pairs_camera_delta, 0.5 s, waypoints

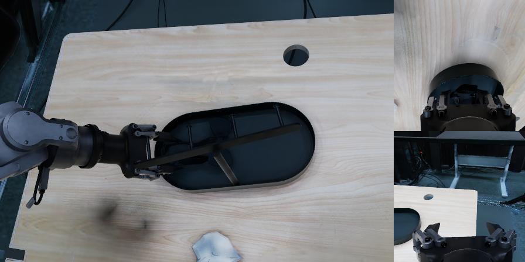R 329 59 447, 10 -56 82, 97 -12 -20, 90. L -35 44 740, 76 10 64, -10 -96 27, 51. Camera 706, -24 -36 -90

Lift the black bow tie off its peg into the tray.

L: position x=-15 y=-2 z=-15 rotation rx=+0.0 ry=-0.1 rz=+0.1 grip=+14
